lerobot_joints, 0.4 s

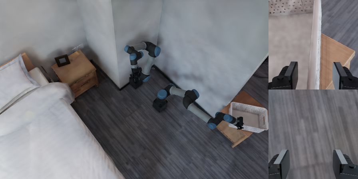R joints -169 -117 84 -77 -65 -65, 257 39 734, 22 47 -85, 97 -22 13, 45. L joints -91 -41 27 -117 -57 -22, -262 1166 598, -54 55 -63, 78 61 -14, 36. Camera 1203 1055 2947, -33 -37 -87, -75 66 0
{"right_j1.pos": -169.3, "right_j2.pos": -116.9, "right_j3.pos": 84.2, "right_j4.pos": -76.7, "right_j5.pos": -65.2, "right_j6.pos": -64.5, "right_grip.pos": 53, "left_j1.pos": -90.6, "left_j2.pos": -40.6, "left_j3.pos": 27.0, "left_j4.pos": -117.2, "left_j5.pos": -56.9, "left_j6.pos": -21.8, "left_grip.pos": 42}

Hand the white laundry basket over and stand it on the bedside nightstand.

{"right_j1.pos": -169.3, "right_j2.pos": -116.9, "right_j3.pos": 84.2, "right_j4.pos": -76.7, "right_j5.pos": -65.2, "right_j6.pos": -64.5, "right_grip.pos": 53, "left_j1.pos": -90.4, "left_j2.pos": -40.1, "left_j3.pos": 27.1, "left_j4.pos": -117.7, "left_j5.pos": -57.0, "left_j6.pos": -21.5, "left_grip.pos": 42}
